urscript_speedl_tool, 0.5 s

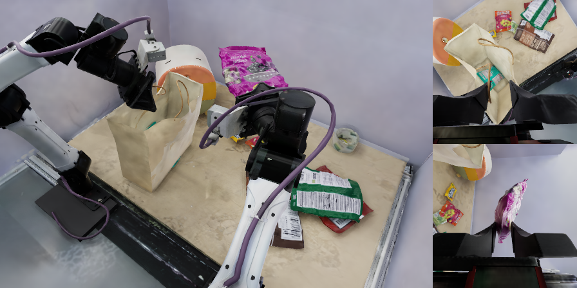R 95 395 519, -36 11 93, 3 -99 12, 33. L -169 468 592, 68 67 30, 38 4 -92, 44. Camera 819, 0 73 68, 100 0 0

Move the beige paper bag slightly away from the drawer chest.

speedl(in_tool([0.078, 0.018, 0.042, 0.01, 0.26, -0.03]), a=5) # right
rq_move(191) # right
speedl(in_tool([0.010, 0.002, -0.079, -0.01, -0.01, 0.00]), a=5) # left
rq_move(126) # left
